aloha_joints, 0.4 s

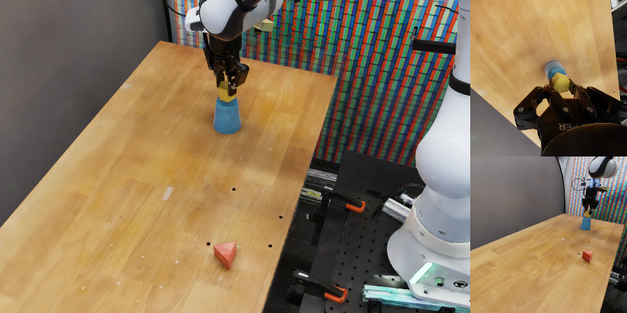R joints -36 21 12 -119 -5 139 -86, 533 -245 130, -1 0 -100, -91 42 1, 38. Camera 170 562 822, 26 -63 -73, -92 -39 0
[-0.635, 0.374, 0.208, -2.069, -0.094, 2.419, -1.509, 0.45]

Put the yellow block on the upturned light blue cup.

[-0.633, 0.411, 0.204, -2.046, -0.103, 2.432, -1.512, 0.00]
